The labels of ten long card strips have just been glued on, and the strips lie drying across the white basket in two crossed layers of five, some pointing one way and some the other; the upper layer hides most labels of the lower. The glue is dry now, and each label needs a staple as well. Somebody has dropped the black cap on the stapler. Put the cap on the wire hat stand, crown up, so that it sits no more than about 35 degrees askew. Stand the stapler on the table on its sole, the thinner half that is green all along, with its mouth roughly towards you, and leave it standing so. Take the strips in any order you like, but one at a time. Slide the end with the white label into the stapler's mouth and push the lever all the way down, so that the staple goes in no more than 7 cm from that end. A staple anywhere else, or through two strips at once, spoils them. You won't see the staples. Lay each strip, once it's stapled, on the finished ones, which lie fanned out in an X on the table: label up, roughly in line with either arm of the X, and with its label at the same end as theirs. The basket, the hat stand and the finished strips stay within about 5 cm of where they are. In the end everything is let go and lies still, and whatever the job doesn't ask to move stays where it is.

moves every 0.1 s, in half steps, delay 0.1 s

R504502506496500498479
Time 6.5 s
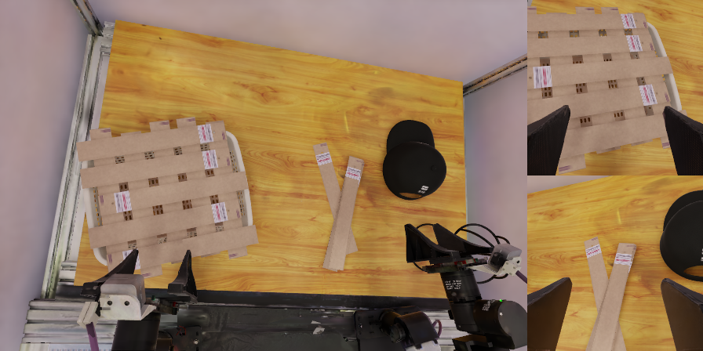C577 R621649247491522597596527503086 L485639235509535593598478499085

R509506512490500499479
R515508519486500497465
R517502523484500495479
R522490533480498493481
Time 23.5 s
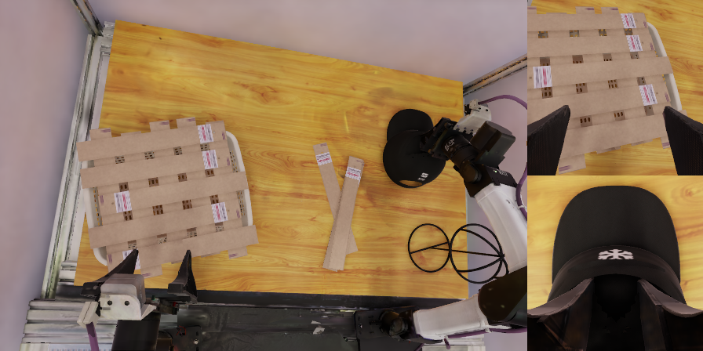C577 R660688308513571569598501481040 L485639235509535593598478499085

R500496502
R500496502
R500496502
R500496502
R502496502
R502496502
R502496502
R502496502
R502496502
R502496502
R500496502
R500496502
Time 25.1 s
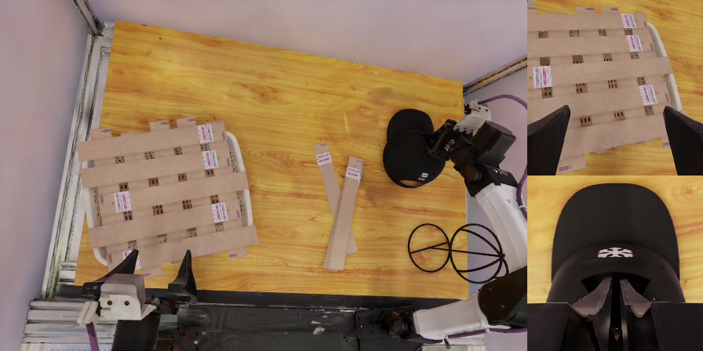C577 R660688308513571569598501481007 L485639235509535593598478499085

R500500502502500500494
R500500502502500500494
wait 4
R500492502494500500494
R500484502486500503494
R500470502474500506494
R500456502464500506494
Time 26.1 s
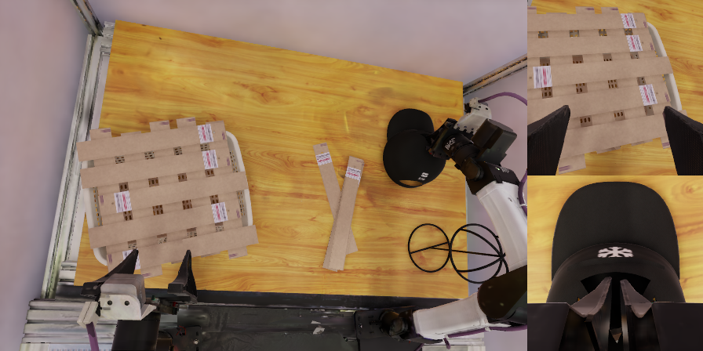C577 R660688308512574566598501480007 L485639235509535593598478499085

R497434490462500508494
R497420476462500506494
R494406458468500506494
R491396448474500504494
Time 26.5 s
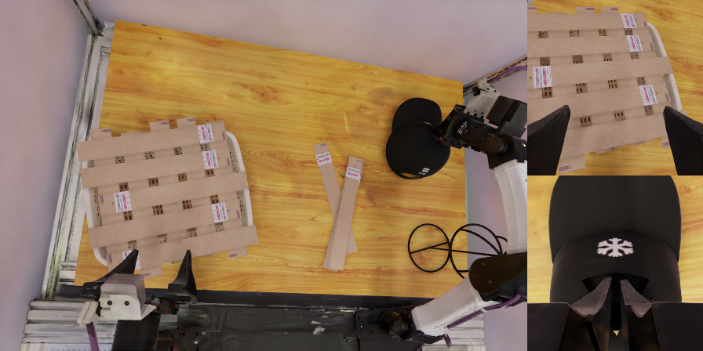C577 R660678311509584553598502480007 L485639235509535593598478499085

R488388439488504501494
R488382435498506498494
R490376432510508495494
R490346434524512493494
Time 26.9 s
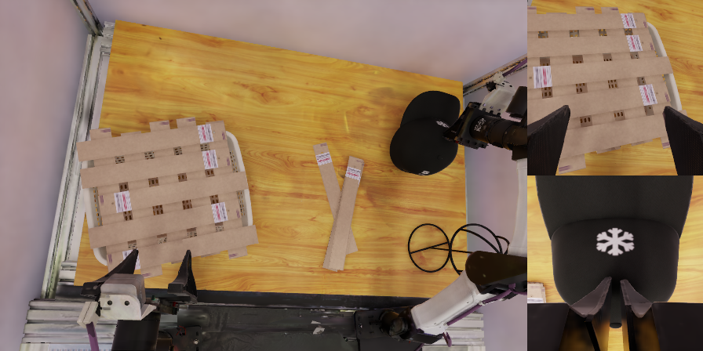C577 R658669304507589545598503479007 L485639235509535593598478499085

R495356452528510492494
R498370458525510490494
R498400468522510493494
R501440476512508493494
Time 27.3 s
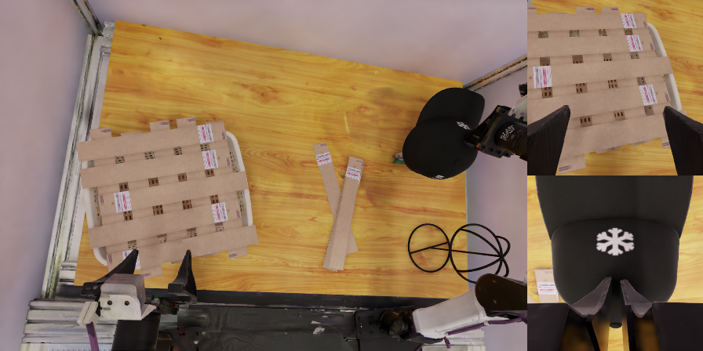C577 R658652299511583555597503477007 L485639235509535593598478499085

R501456480508506496494
R501460484508504496494
R499460484508504496494
R499458486510504495494
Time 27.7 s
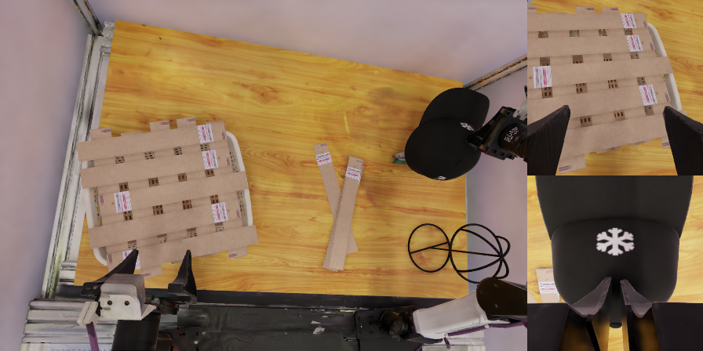C577 R658651298512583555597503475007 L485639235509535593598478499085

R499458486510504495494
R499460488510502495494
R500468492508502496494
R500486498
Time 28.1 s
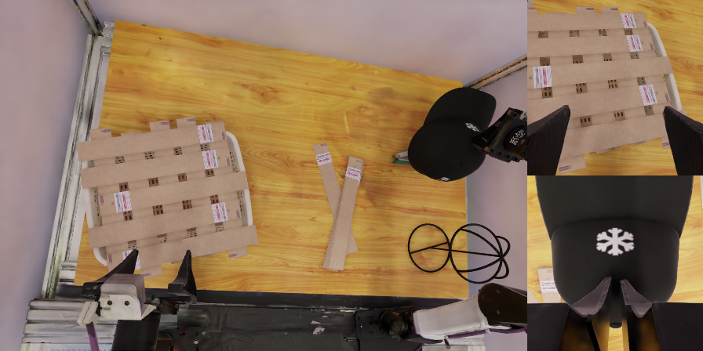C577 R658645296514580558597502474007 L485639235509535593598478499085

R500504504
R502514506
R502514506
R502514506
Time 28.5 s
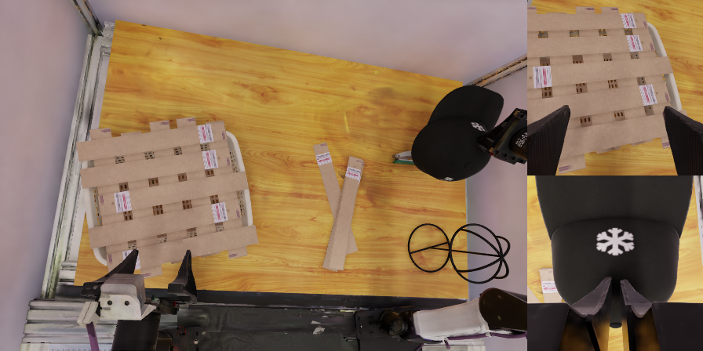C577 R658644296515579559596501474007 L485639235509535593598478499085

R502512506
R502512506
R502512506
R502510504
R500506504
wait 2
